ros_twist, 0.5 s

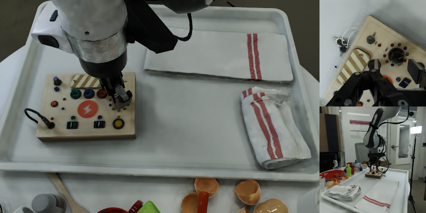R 614 -165 64, -2 -2 -100, 84 54 -3, 50. Camera 885 -80 534, -46 2 -89, 1 100 2

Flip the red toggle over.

twist: {linear: {x: -0.028, y: -0.080, z: -0.004}, angular: {x: 0.01, y: 0.00, z: -0.06}}
gripper: {position: 0.050}
